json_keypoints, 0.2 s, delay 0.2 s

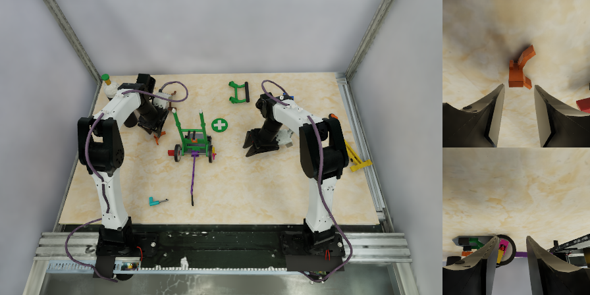R 331 -112 53, -13 27 -95, -97 -22 7, 34. L 423 257 48, 16 -10 -98, -43 -90 2, 38. Camera -158 -46 946, 49 4 -87, 1 -100 -4
{"right": {"points": [346.7, -145.0, 166.9, 357.3, -106.1, 50.7, 304.9, -117.8, 54.4]}, "left": {"points": [403.6, 269.3, 165.8, 410.6, 231.0, 48.7, 435.3, 283.4, 47.3]}}

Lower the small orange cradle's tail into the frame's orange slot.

{"right": {"points": [346.7, -144.9, 167.0, 357.5, -106.2, 50.8, 304.7, -117.9, 54.6]}, "left": {"points": [408.1, 269.8, 155.4, 422.1, 229.8, 39.4, 446.9, 282.5, 38.9]}}
